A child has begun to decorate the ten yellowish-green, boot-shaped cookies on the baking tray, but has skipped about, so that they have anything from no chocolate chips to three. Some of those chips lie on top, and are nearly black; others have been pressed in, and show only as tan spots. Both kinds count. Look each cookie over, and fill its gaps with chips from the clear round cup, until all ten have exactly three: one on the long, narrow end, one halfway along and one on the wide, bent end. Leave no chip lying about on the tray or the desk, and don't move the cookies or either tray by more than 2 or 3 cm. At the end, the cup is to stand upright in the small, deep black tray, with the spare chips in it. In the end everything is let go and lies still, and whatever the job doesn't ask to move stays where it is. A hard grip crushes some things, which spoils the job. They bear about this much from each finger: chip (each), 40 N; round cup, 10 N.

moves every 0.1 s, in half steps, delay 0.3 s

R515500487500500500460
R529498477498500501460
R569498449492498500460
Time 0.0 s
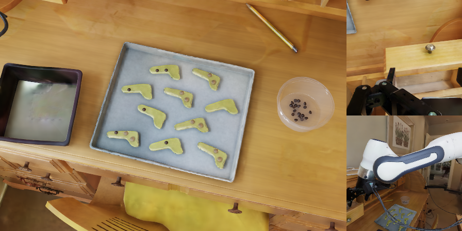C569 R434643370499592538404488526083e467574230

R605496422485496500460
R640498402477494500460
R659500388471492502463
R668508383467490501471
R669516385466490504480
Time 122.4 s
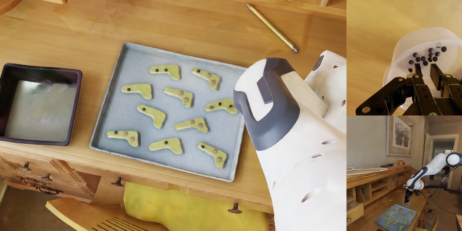C569 R562710334489596528406499465016e527579233

R502506501
R502508501
R504508501
R504508501
R504508501
R504508501
R504510501
R502514501
R503512503
R503510503
R504506505
R504504507
R504502507
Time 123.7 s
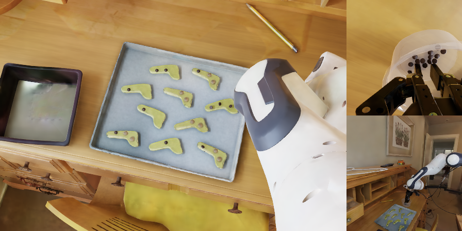C569 R562711333489596527406499466016e527579233

R504502507
R504502507
R504502507
R504502507
R504502507
R504502505
R503502503
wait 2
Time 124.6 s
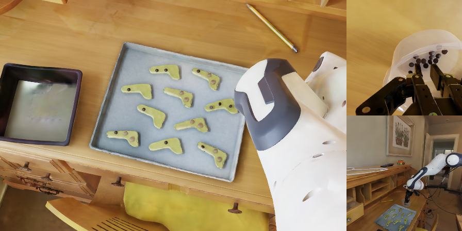C569 R563711334489596527406499466016e528580233

hold
hold
R499502498499500498484
R499502498499500498484
R498502499499500498486
R497502497500500500494
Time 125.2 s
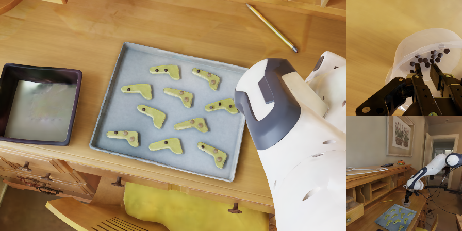C569 R563711334489596528406499466013e528580233

R497502497500500500494
R497502497500500500494
R497502497
R497502497
R497502497
R497502497
R497502497
R497502497
R497482497
R497464497
R495426497
R495386495
R461378488498502501494
R427386479494504502494
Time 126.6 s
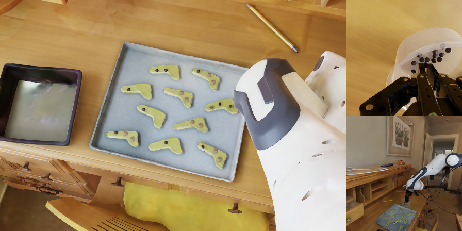C569 R563709335490595529406501465005e526577232

R374426467490512501494
R337462461485518498494
R315490457482522497494
R314504460484524496494
R324512461486524496494
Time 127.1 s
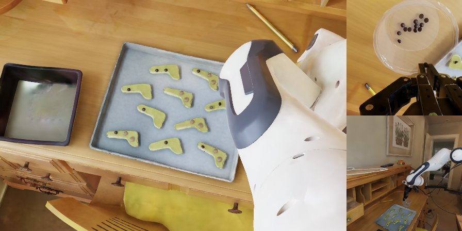C569 R546696335491596527405500468005e516570229

R340516463488524495494
R385524469493520496494
R422530475495514497494
R468530482498510499494
R499530490499508498494
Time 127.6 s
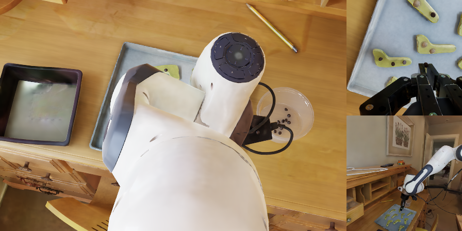C569 R512703331495598520403500477005e502567230

R512518497499508498494
R510506499500508500494
R507496502500506500494
R505488503
R505488503
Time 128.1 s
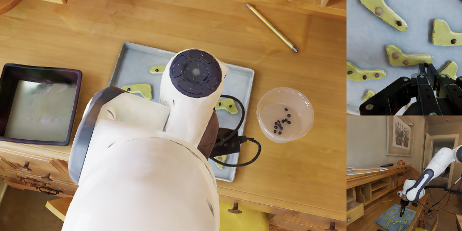C569 R509709329496598519402501479005e498569232

R505488503
R505488503
R503488503
R502488501
R502492499
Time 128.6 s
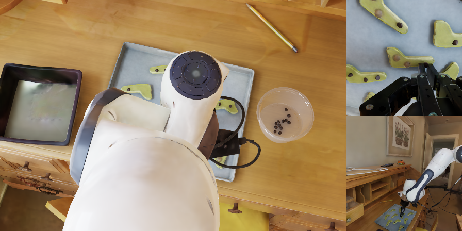C569 R510709329497598520402501481005e499569232

R499496498
hold
R496502495
R496502495
R497502497
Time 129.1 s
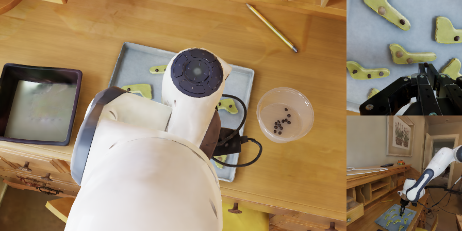C569 R510707330497598520402501482005e499568232

hold
hold
hold
hold
R498504501
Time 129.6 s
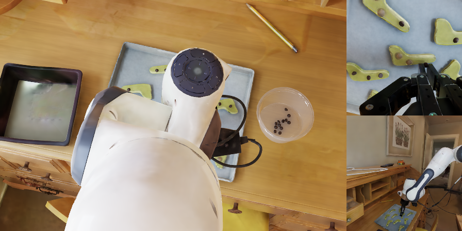C569 R510707329497598519402501482005e499568232

R498508501
R498510501
R500512500
R500514500
R500514500
R500514500500500500514
R500512500500500500511
R502496501500500500510
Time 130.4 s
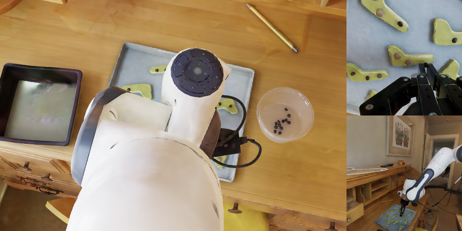C569 R510708329496598519402500482005e499568232

R502478501
R518450503502518499500
R532422503502538499500
R550420500502560499500
R559426496502572499500
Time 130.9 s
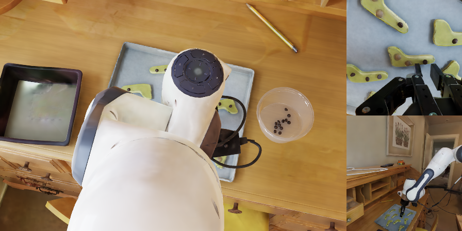C569 R511706330497598520401500486016e498567230

R560446491503580497500
R561462489503584497500
R563474488503586497500
R565478488503588497500
R568482491503588497500
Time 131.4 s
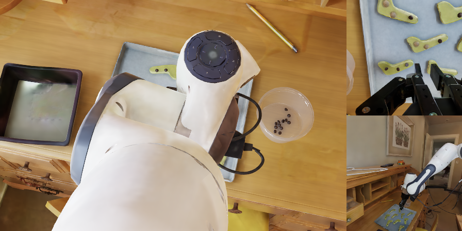C569 R522696331505598521403500526016e496564227

R569486495503588495500
R570490499502588493500
R570492505502588493500
R570492511502586491500
R571490515502586491500
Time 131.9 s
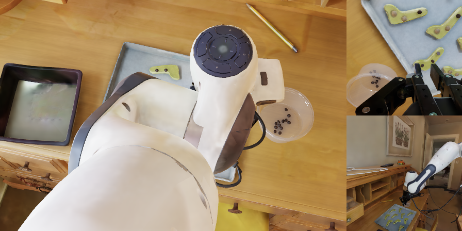C569 R536693327517597515436499577016e490565228

R571490517502586491500
R570490518504588491500
R566490519504588491500
R562490522504588491500
R565492523502586491500
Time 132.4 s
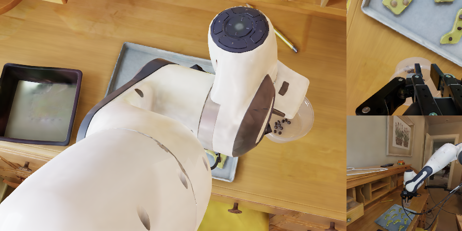C569 R549692325525597502487501599016e486570232

R567492524502586491500
R579498527502568491500
R592506530502550493500
R573518529503528495500
R548528528501516498500
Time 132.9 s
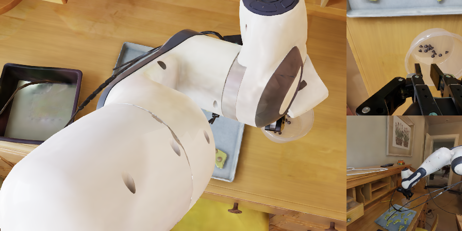C569 R563691324526596488538502593016e487579239

R517522529502506499500
R495512533
R487502533
R484496530
R487494527
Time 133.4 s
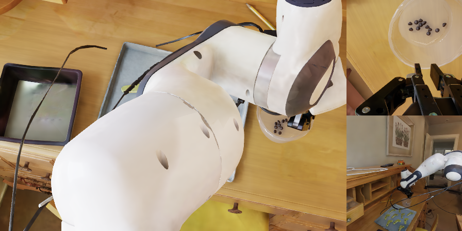C569 R572695323527595484546502589016e490585243

R486494525
R489496520
R493498512
R500500506
hold
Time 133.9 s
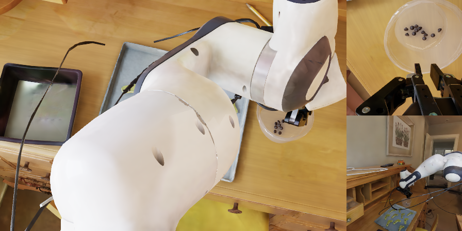C569 R571695326526596486546501589016e490587244

hold
hold
R503498497
R503498497
hold
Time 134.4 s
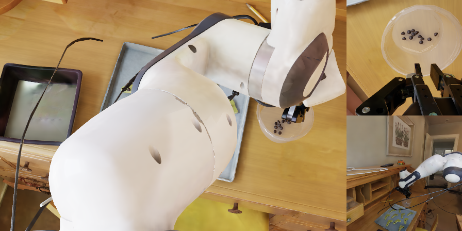C569 R570695327526596486546500589016e490588244

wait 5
R498510501
R498522501
R499546502
R499568502
R500572506
R503568510
R504552513
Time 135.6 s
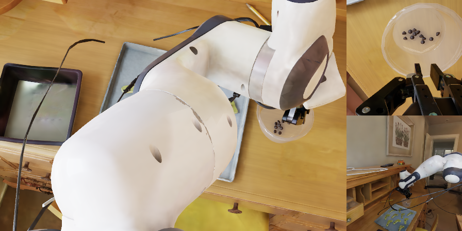C569 R570698326525595485547502588016e490589245

R502538516
R502522516
R501512516
R501508516
R500506515
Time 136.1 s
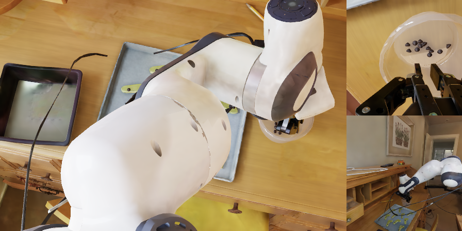C569 R570708326526595484547502588016e490594247

R499508513
R501506510
R500504506
R499502504
hold
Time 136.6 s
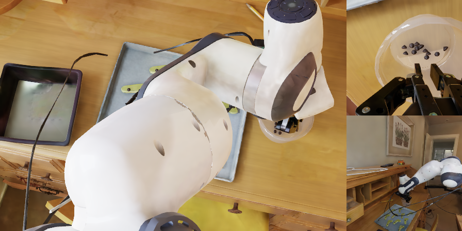C569 R571708327526595485546501589016e491595247

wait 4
R501502498
R499506498
R499508498
R499510498
R502510499
R502510499
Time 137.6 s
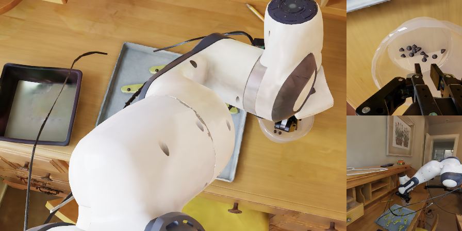C569 R570709328526596486546501589016e492595248

R500506500
R497504503
R495502504
R493500506
R495500504
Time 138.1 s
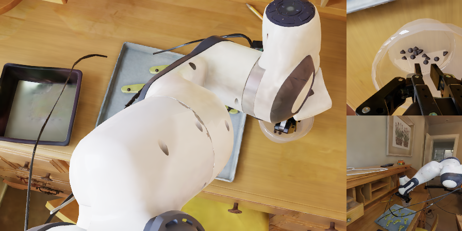C569 R570710327526596486546501589016e492596248

R497500503
R498504501
R498506501
R498506501
R500506500
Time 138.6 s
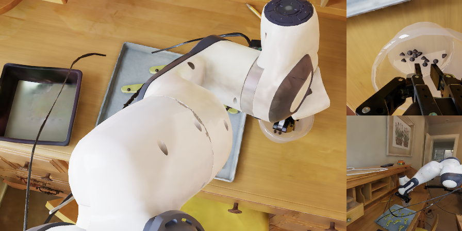C569 R569710328526596486546501589016e491596248

R501504502
hold
hold
hold
hold
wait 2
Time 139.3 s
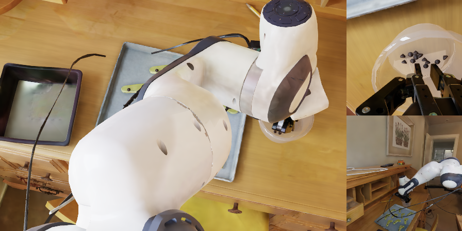C569 R569711328526596486546501589016e491596248

hold
R502502499499500498483
R502500499499500498483
R501502498500500500487
R501502498500500500493
R501502498500500500493
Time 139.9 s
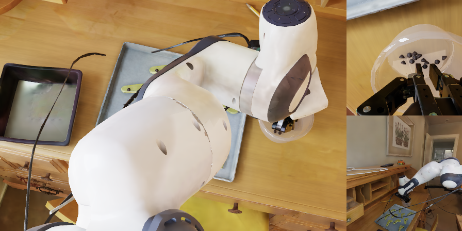C569 R569711328526596486546500589007e491596248

R501502498500500500493
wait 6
R501482498
R501464498
R499426498
R495388497
R456380506
R420384511
R370420519498490507493
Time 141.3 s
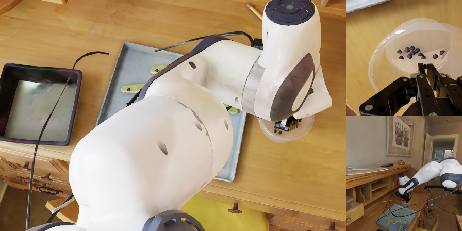C569 R572705330528595488547498588007e490594247

R336452524498484507493
R317482523496480507493
R311498523496478509493
R311504523496478509493
R316504526499478511493
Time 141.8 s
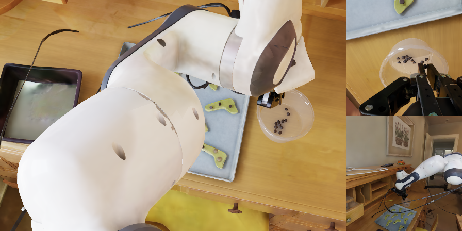C569 R552695337526596492541497591007e484589244

R325506529499480511493
R331508536501480510493
R372518533500486506493
R408528526501492504493
R453532518
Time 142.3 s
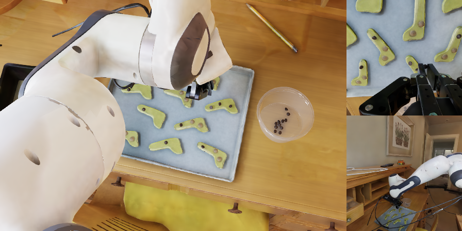C569 R518701344521598494527500596007e474590242

R481532512
R492518509
R493502510
R491492511
R489484512
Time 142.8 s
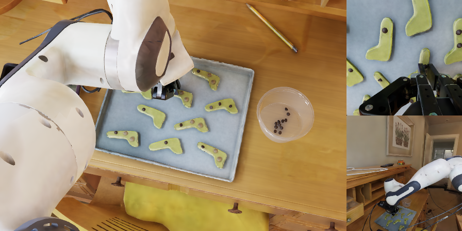C569 R508709346520598495524500597007e470593242

R488484510
R488486508
R489488505
R492490500
R495492497
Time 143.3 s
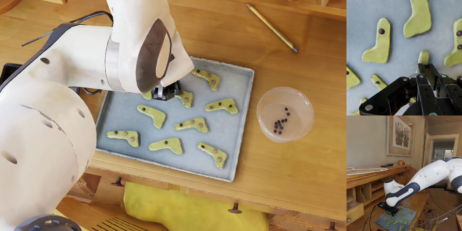C569 R507709347521598496524499597007e470594243

R496494493
R498494492
R498494492
R500496494
R501498496
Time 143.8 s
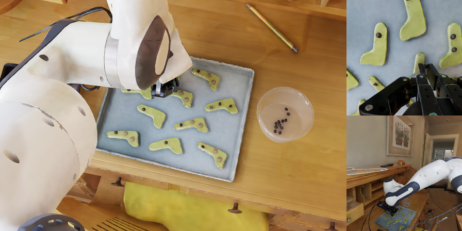C569 R506708348519598496524499597007e471594243

R503500495
R503502495
R503502497
R503502497
R503500497
hold
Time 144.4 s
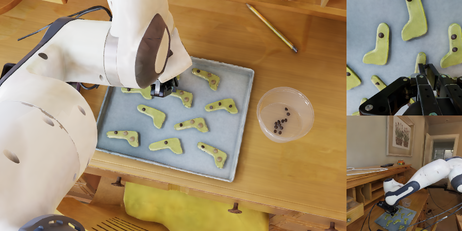C569 R506707347519598495524500597007e471594243

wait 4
R498504501
R498510501
R498512501
R499514502
R499512504
R502510506
R502508508501500498514
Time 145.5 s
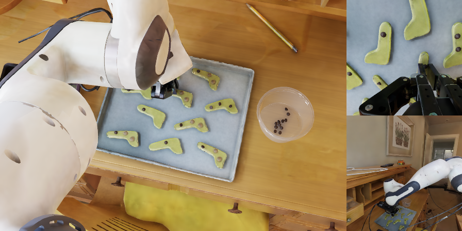C569 R506708346519598495524501597007e471593243

R502506508501500498505
R502492508
R502476508
R527456501
R550438492501504498500
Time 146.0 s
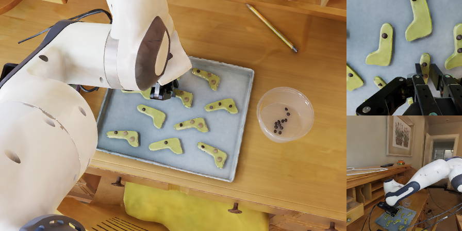C569 R506708346519598494524501597011e471593243

R595434475501512498505
R627436455500520500505
R651446440500524500500
R660454435498526501500
R658458436500526500500
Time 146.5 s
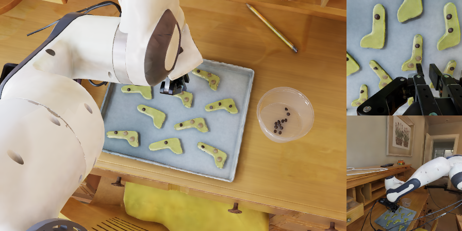C569 R517701346521598496529498596016e474590242

R655462439501524502500
R651464440501524502500
R649466445502522501500
R630476452501514502500
R611486460501508504500
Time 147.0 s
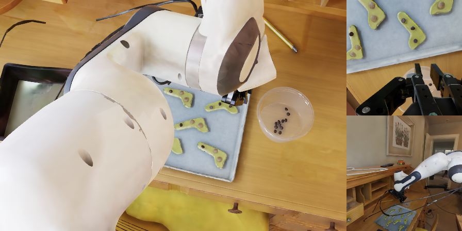C569 R549695335522597491547497588016e483585242

R568504476
R535518490
R507518502503496503500
R495516510503494503500
R495510512502494501500
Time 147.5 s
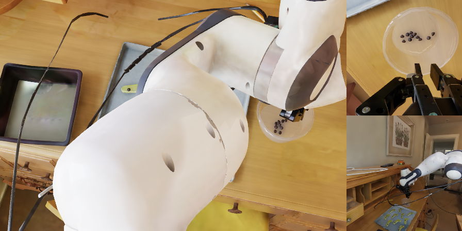C569 R571693327521597489555497583016e492584243

R497506511502494501500
R499502511502494501500
R499502511
R500502508
R502500506
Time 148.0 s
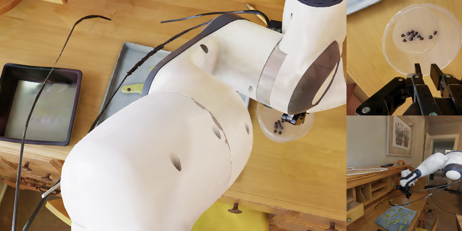C569 R570695327520597490554497584016e492584243

R503500503
R502498501
R502496501
R502496501
hold
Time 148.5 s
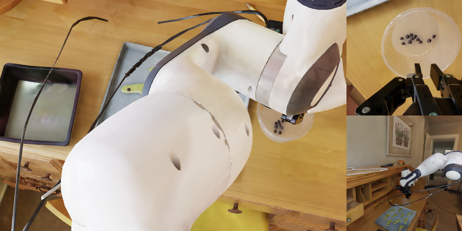C569 R570695328520598491553497585016e492585243

hold
hold
hold
R500512500
R500524500
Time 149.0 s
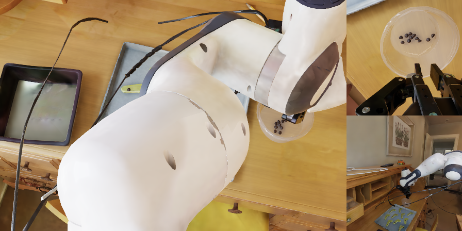C569 R570695328521597491553497585016e492586244

R498546501
R499566502
R499568504
R500564506
R500548508
R501534510
R501520510
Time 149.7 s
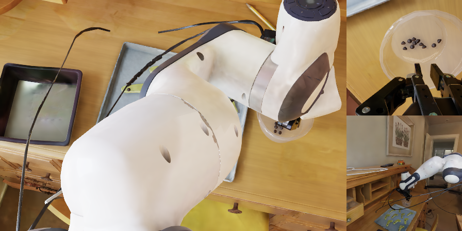C569 R570705327522597489553497585016e491590246

R501510510504502505500
R498506509504502505500
R498504509504502505500
R496504507
R496506507
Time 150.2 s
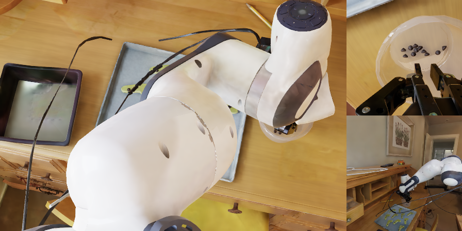C569 R570708327522597489553497585016e491593247

R497504505
hold
hold
R496496499
R496496499
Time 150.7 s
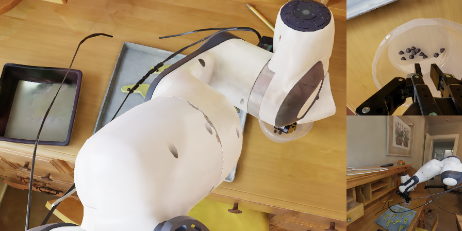C569 R570709328520597490553497585016e493593247

R495496497
R497496497
R498496494
R500498494
R500500494
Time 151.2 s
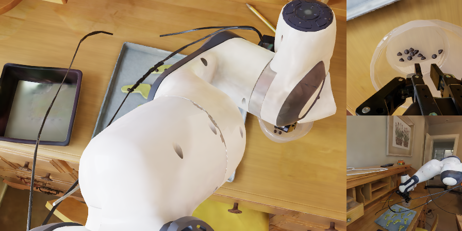C569 R570709329520598491553497585016e493593247

R500500492
R500500492
R500500494
R499498496
hold
hold
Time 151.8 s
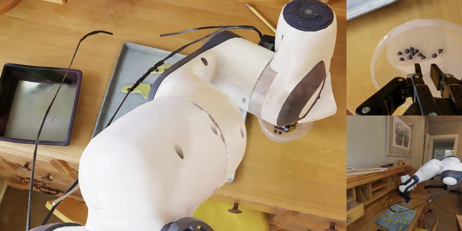C569 R570709328520598491553497585016e493593247

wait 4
R500504500
R500506500
R500508500
R501510502
R502512501
R503512503
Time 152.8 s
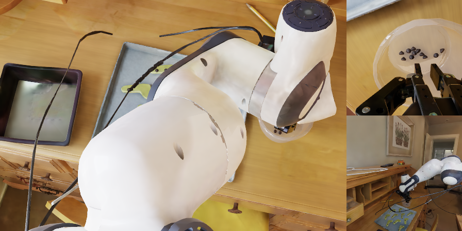C569 R570709328520598490554498584016e493592247

R503510503
R502508506
R500508508
R498506509
R497506511
